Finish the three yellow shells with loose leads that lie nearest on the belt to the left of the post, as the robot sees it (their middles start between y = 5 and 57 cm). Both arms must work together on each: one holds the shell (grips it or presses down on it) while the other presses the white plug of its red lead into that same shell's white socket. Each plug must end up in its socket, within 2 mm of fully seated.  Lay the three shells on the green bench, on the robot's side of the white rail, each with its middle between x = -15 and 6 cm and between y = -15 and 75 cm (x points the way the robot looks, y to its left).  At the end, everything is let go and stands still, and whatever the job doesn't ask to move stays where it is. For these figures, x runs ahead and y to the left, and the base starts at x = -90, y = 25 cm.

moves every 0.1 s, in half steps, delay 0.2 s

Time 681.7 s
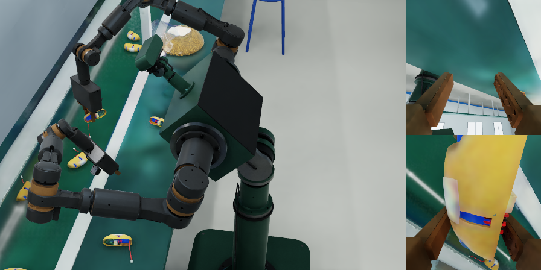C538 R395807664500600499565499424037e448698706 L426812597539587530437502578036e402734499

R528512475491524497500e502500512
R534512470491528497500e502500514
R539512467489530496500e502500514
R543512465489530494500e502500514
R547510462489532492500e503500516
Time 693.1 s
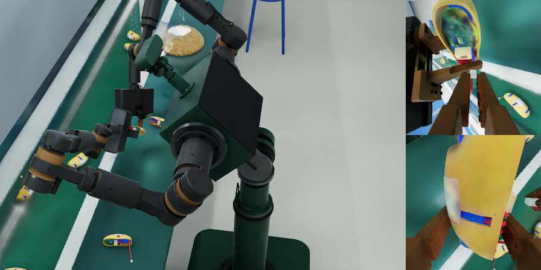C538 R439800632499586449426465442037e461687723 L434792627510561579477578442005e411712502

L502496502499496496500
R498500500500502500500 L500496502499496496500
L500496500501494496500
R498498502500502500500 L500496502501494496500
L502496502
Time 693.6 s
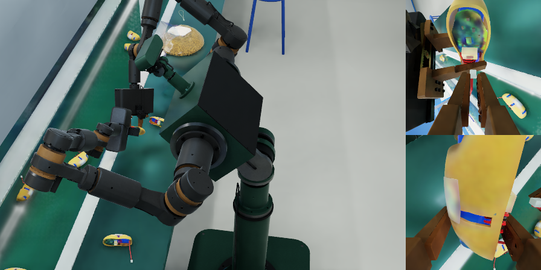C538 R439799632499586449426465443037e461686723 L435790627509561579483579441005e411711503

hold
hold
hold
hold
L502502502496502499500
L503502504494506499500
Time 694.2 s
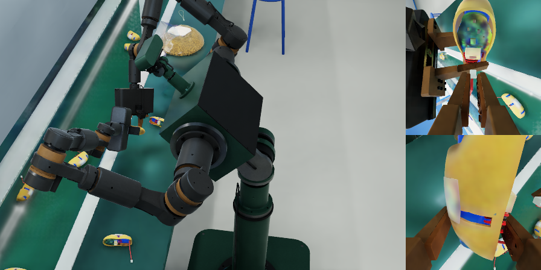C538 R439799633499586449425466443037e462686723 L435790627508560580486580441005e411710503

L501500504494510501500
L501500504492510501500
L503500504492508501500
L502502502496506501500
hold
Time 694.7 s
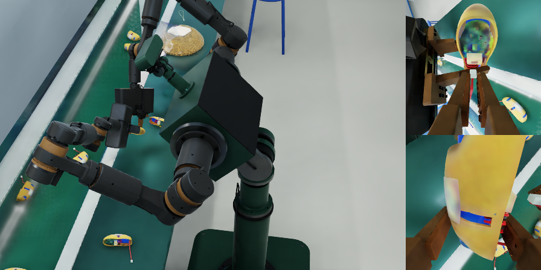C538 R439799633499586449425466443037e462686723 L436790628514564575482576438005e413707505

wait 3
L500502502
L500504502
L500504502
hold
hold
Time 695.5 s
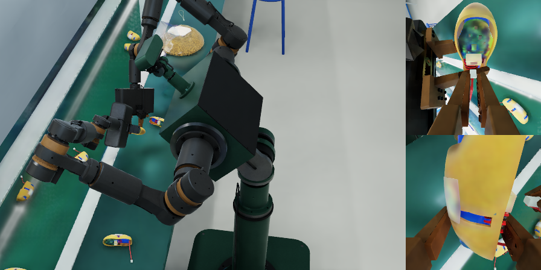C538 R440799633499586449425466443037e462686723 L436790628515565574481576437005e413707506

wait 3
L502502500
L502502500
L502504502
L504504501
L504504501
hold
L502502500
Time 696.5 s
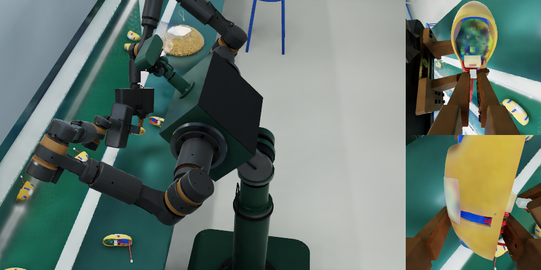C538 R440799633499586449425466443037e462686723 L436791629515565574481576437005e413707507

L504504501
L504504501
L504504499
L502502500
L504504501
